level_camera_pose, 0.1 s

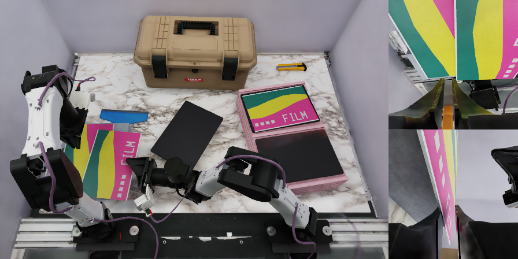R -207 859 350, -99 10 13, -10 -99 3, 17. L -360 775 387, 1 100 1, 99 -1 -14, 10. Camera 960, 0 87 49, 100 0 0
R448715337401510513490401503017 L410694347501600501599499486010

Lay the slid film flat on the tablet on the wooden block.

R448709337401507513493400502005 L410692352499600503596501471022
